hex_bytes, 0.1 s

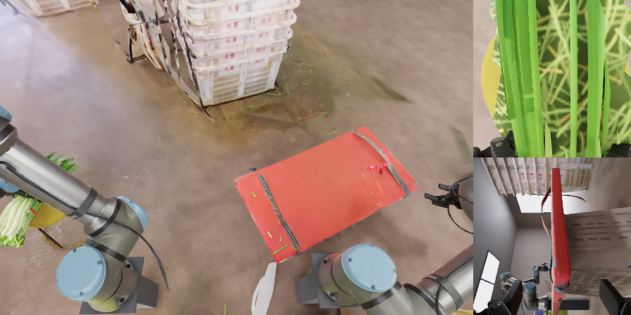R 842 986 478, -93 0 38, 1 100 0, 88. L -812 1021 434, 0 100 0, 99 0 -11, 83. Camera 970, 2 84 54, 100 -3 0

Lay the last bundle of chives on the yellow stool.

8008008008008008000007FD8027F880080080085C
